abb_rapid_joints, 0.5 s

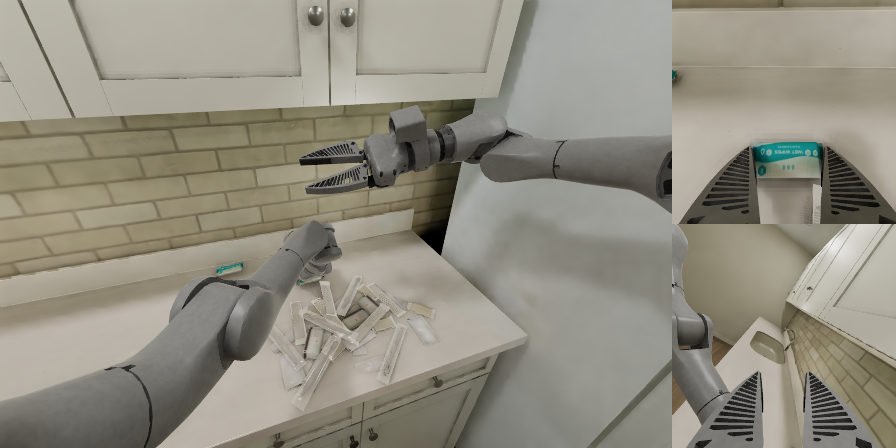R joints 48 -43 -110 -72 78 39 65, 536 75 476, -16 97 -16, 82 22 53, 56. L joints 0 -11 12 -36 -39 38 47, 774 124 17, 56 20 -81, 34 -94 0, 89. Base. Camera 53 22 651, 86 1 -51, 1 -100 -1
T_ROB_R: MoveAbsJ [47.6,-43.1,-109.7,-72.3,77.5,39.1,64.9], vmax, fine, tool0;
T_ROB_R: g_MoveTo 56.3;
T_ROB_L: MoveAbsJ [0.2,-10.9,11.8,-35.5,-38.9,37.7,47.5], vmax, fine, tool0;
T_ROB_L: g_MoveTo 88.7;
Set_base [0.0,0.0,0.0];

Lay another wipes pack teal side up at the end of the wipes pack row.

T_ROB_R: g_MoveTo 58.1;
T_ROB_L: MoveAbsJ [9.4,-10.3,12.7,-57.9,-39.5,44.2,55.6], vmax, fine, tool0;
T_ROB_L: g_MoveTo 82.5;
Set_base [-0.1,0.1,0.0];
